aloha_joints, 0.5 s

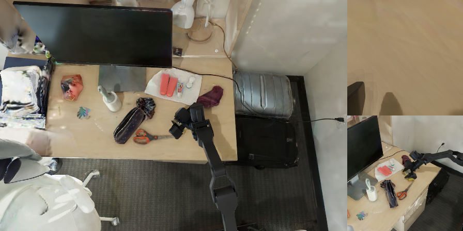R joints 3 152 120 -16 -23 -28, 639 102 37, 59 43 -69, 62 -78 5, 66. Camera 282 184 1183, 30 -5 -95, -17 -99 0
[0.054, 2.655, 2.098, -0.286, -0.403, -0.486, 0.76]

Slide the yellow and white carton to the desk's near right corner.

[0.013, 2.609, 2.043, -0.377, -0.400, -0.555, 0.76]
